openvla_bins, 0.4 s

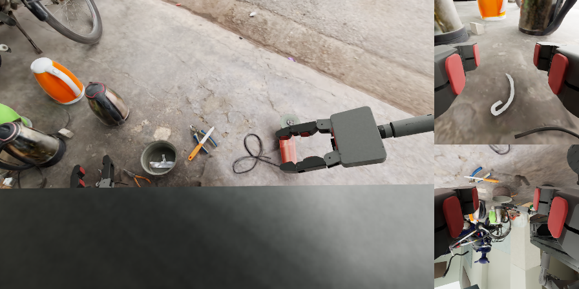R 242 24 760, -85 21 48, 0 91 -42, 106. L -570 93 954, -34 -67 66, 94 -30 18, 106. Base. Camera 956, 0 -41 -91

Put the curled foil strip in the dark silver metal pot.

128 128 128 128 128 128 255 132 137 118 117 144 159 255 128 128 128
